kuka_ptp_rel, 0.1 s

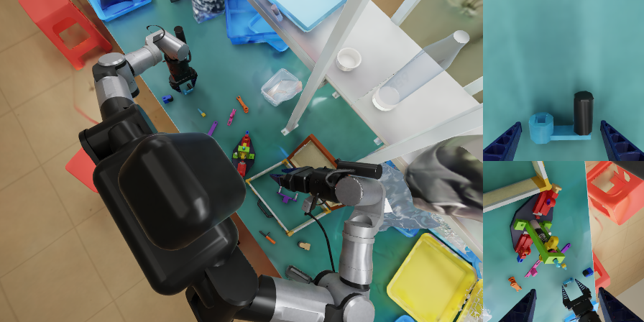R joints -59 -59 37 -102 -113 87 70, 295 -72 282, -32 52 -79, -87 16 46, 54. L joints -11 66 -12 -63 74 73 20, 250 551 22, -5 0 -100, 100 -4 -5, 70. Camera 118 -109 1044, 13 19 -97, 81 -58 0

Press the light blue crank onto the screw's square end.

R: GRIP(54.1)
L: PTP_REL {A1 -0.22, A2 -0.24, A3 -0.14, A4 0.44, A5 -0.08, A6 -0.15, A7 0.29}
L: GRIP(65.7)
